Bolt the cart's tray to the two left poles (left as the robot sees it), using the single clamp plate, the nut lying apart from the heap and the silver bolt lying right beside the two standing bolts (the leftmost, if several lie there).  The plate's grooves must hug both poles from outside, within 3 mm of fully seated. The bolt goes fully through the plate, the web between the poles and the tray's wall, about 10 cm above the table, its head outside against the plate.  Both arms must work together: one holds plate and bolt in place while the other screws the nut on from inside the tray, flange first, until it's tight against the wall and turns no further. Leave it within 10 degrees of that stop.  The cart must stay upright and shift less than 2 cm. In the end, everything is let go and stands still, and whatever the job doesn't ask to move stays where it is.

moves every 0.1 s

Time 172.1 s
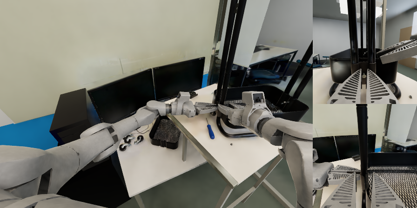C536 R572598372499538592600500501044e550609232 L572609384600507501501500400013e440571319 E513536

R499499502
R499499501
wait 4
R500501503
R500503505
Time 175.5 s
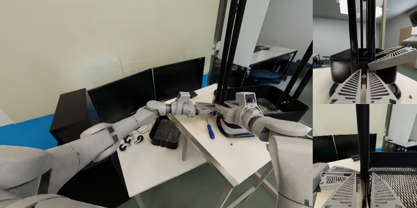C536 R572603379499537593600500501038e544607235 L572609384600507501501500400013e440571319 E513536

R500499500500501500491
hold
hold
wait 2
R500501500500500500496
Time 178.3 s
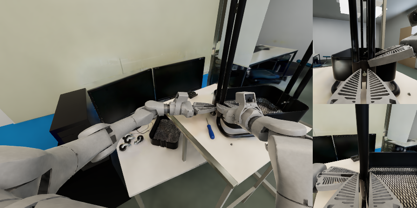C536 R572603380500537593600500501026e544607235 L569610384600507501501501400013e439571318 E513536

L495501500
L496502500
L497503500500500500493
L497503500500500500493
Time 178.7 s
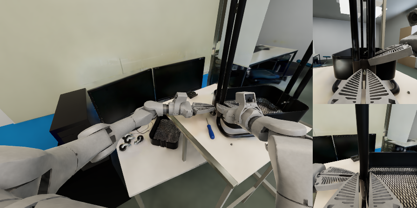C536 R572603380500537593600500501026e544607235 L568610385600507501501501400006e438571318 E513536

L497503499
L498503499
L499504499
L500503499
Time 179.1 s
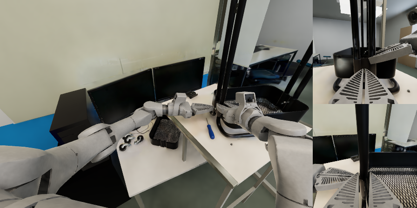C536 R572603380500537593600500501026e544607235 L567611385600507502502501400002e439571318 E513536

L501502498
L502501498
L503500498
L503501498
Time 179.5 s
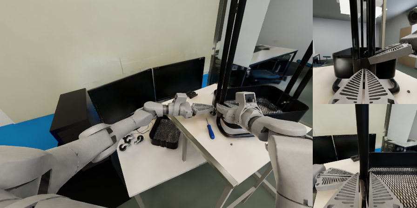C536 R572603380500537593600500501026e544607235 L568611385600507501501501400002e439571318 E513536

L503501499
L503501499
L502500500
L503500500
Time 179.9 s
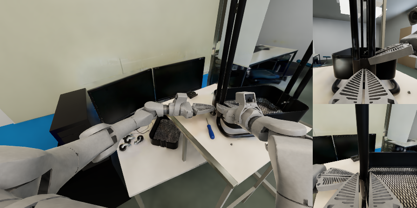C536 R572603380500537593600500501026e544607235 L569611385600507501501501400002e440571318 E513536

L503500499
L502501499
L501502499
L501502499
L500502500
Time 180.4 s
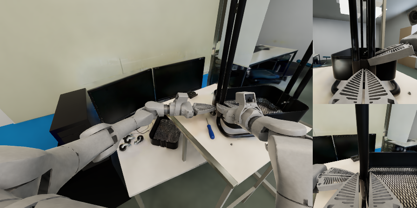C536 R572603380500537593600500501026e544607235 L569611385600507501501501400002e440571318 E513536

hold
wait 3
L501500499
L502500499
L503499500
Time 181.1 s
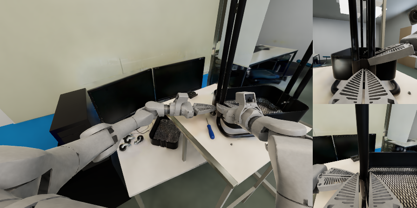C536 R572603380500537593600500501026e544607235 L570611384600507501501501400002e440571318 E513536

L503499500
L503500501
L503500501
L503500501
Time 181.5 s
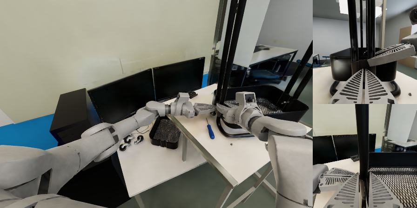C536 R572603380500537593600500501026e544607235 L571611384600507501501501400002e441571319 E513536

L502499501
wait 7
L501500500
hold
hold
hold
hold
hold
L501500500
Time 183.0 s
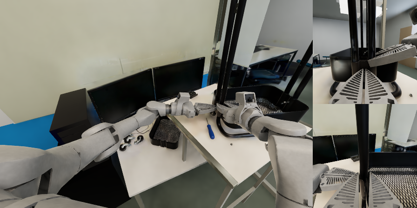C536 R572603380500537593600500501026e544607235 L572610384600507501501501400002e441571319 E513536

L502500500
hold
hold
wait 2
R500500500500500500514
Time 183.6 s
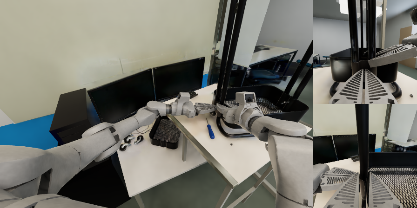C536 R572603380499537593600500501028e544607235 L572610385600507501501501400002e441571319 E513536

R500500500500500500507
hold
hold
hold
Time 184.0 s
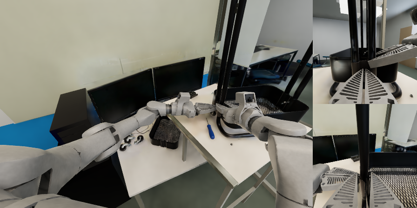C536 R572603380499537593600500501033e544607235 L572610385600507501501501400002e442571319 E513536

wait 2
R500500500500500500507
R500500500500500500507
R500500500500500500505
hold
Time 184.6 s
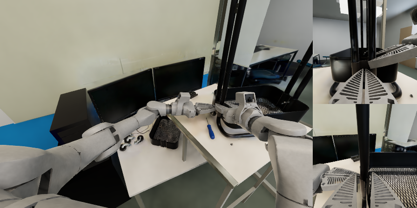C536 R572603380499537593600500501039e544607235 L572610384600507501501501400002e442571319 E513536

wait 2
R500499497
R500497495
R500498493
R500499493
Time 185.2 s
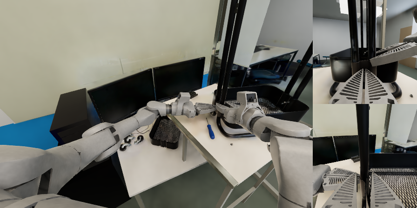C536 R572601378499537593600500501039e544607235 L572610384600507501501501400002e442571319 E513536

R500500494
R500500494
R500500495
R500500495
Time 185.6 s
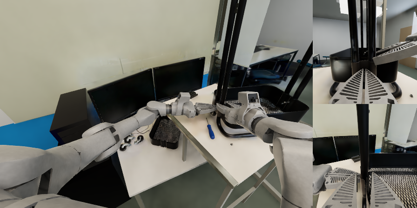C536 R572600376499537593600500501039e544607234 L572610384600507501501501400002e442571319 E513536

R500500495
R500501496
R500501496
R500501496
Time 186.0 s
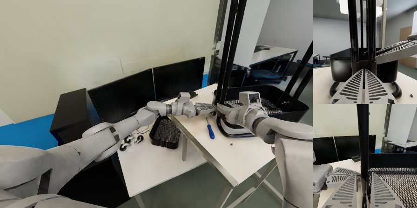C536 R572600375499537593600500501039e544607233 L572610384600507501501501400002e442571319 E513536

R501501496e494498500
R501501496e493498501
R498499497
R499498497
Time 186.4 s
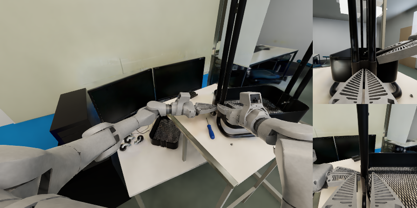C536 R572599374499537593600500501039e543607233 L572610384600507501501501400002e442571319 E513536

R500499497
R500500497
R500501496
R500501496
